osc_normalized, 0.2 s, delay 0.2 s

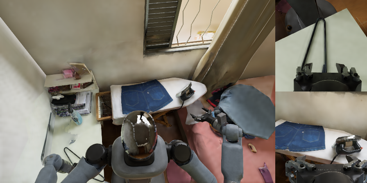R 306 -450 486, 76 31 -57, 39 -92 2, 103. L -23 425 226, -12 -28 -95, -93 38 1, 64. Camera -152 16 1485, 55 -4 -83, -7 -100 0

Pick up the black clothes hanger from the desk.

[0.000, 0.000, 0.000, 0.000, 0.000, 0.000, -1.00, -0.009, -0.004, -0.020, -0.003, 0.004, 0.001, 0.33]
